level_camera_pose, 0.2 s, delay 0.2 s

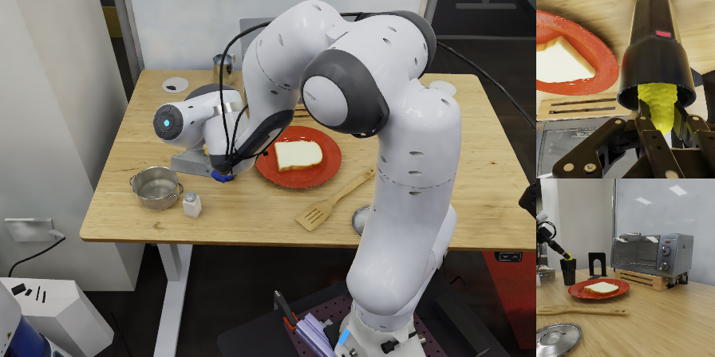R -116 823 907, 22 72 65, -96 4 27, 27. Camera 969, 0 73 68, 100 0 0
R471706477522572565404504527027

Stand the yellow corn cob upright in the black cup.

R471707476520573565404502527000
